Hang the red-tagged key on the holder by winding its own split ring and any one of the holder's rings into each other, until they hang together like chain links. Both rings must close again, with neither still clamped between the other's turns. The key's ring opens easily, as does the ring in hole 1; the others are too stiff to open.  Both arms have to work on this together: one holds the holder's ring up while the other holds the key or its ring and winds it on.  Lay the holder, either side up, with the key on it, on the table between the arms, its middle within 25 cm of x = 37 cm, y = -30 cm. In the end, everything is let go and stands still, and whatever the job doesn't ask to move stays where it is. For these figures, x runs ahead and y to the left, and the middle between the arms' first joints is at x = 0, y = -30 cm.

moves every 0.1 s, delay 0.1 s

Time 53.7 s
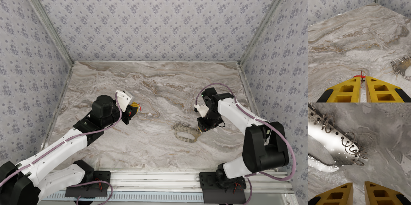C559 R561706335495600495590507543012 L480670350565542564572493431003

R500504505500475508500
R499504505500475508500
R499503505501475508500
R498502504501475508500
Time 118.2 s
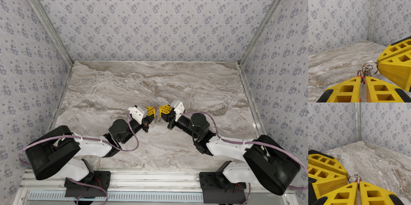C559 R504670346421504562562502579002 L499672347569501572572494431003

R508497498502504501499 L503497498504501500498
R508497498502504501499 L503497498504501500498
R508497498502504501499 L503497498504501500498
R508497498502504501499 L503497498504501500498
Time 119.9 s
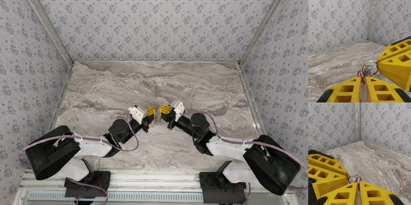C559 R504670346421504562562502579002 L499672347569501572572494431003

R508497498502504501499 L503497498504501500498
R508497498502504501499 L503497498504501500498
R508497498502504501499 L503497498504501500498
R508497498502504501499 L503497498504501500498
R508497498502504501499 L502497498504501500498
R508497498502504501499 L502497498504501500498
R508497498502504501499 L503497498504501500498
R508497498502504501499 L503497498504501500498
R508497498502504501499 L502497498504501500498
R508497498502504501499 L502497498504501500498
R508497498502504501499 L503497498504501500498
R508497498502504501499 L503497498504501500498
R508497498502504501499 L502497499504501500498
R508497498502504501499 L502497498504501500498
R508497498502504501499 L503497498504501500498
R508497498502504501499 L503497498504501500498
R508497498502504501499 L503497498504501500498
R508497498502504501499 L502497499504501500498
R509497497502504501499 L502497499504501500498
R509497497502504501499 L502497499504501500498
R510497496502504501499 L502497499504501500498
R510498496502504501499 L501498500504501500498
R511499496502504501499 L501498500504501500498
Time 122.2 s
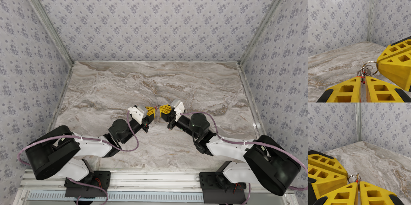C559 R504669346421504562562502579002 L499672347569500572572494431003

R511500496502504500499 L501499500503501500498
R510500496501504500499 L500500500503500501498
R510500497501504500499 L500500501503500501498
R510500497501504500499 L500500501503500501498
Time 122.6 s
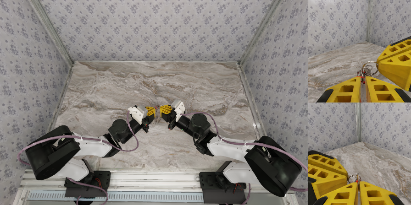C559 R505669346421503562562502579002 L499672347570499571571494430003

R509501497501504500499 L500501501503500501498
R509501497501504500499 L500501501503500501498
R509501497501504500499
R509501497501504500499
R509501497501504500499 L500501502
R508501497501504500499 L501501503
R508501497501504500499 L501501504
R507501497501504500499 L502501504503500501498
R507501497501504500499 L503500505
R507501497501503500499 L503500506
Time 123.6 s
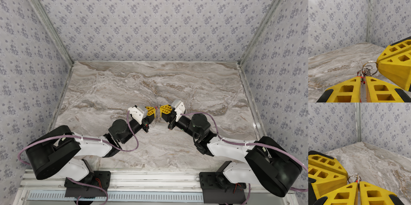C559 R505669346422503562562502578002 L500671347570499571571494430003

R506501497501503500499 L503500505
R506501497501503500499 L503500505
R506500496502503500499 L503500505
R506500496501503500499 L503500505
R506501496501503500499 L503500505
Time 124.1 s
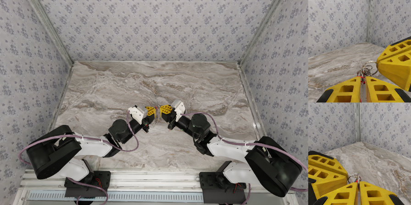C559 R505669346422504563563502578002 L500672347570499571571494430003

R506500496 L503500505
R506500496502503501499 L503500505
R506500496 L503500505
R506500496 L503499505
R506500496 L503499506
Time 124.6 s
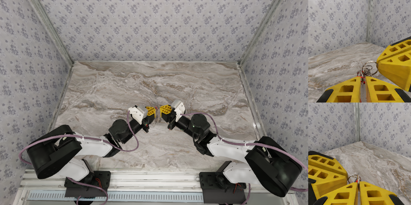C559 R505669346422504563563502578002 L500672347570499571571494430003

R506500496 L502499506
R506500495 L502499506
R506499495 L502499506
R506499495 L502499507
R506500495 L502499507
R506500495 L502499507
